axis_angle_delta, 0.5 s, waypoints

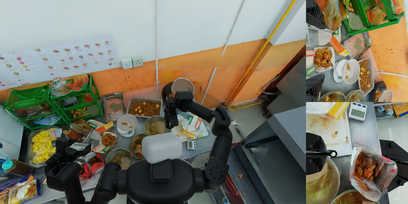R 400 -99 161, -22 -1 -98, -9 100 1, 5. L 264 456 296, 77 -26 -58, -34 -94 -1, 92. Camera -114 29 1268, 56 -1 -83, -2 -100 -1

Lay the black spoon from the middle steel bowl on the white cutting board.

right position: 0.1 -5.1 -11.5; rotation: -0.65 0.06 0.76 0.7; gripper: 0.0
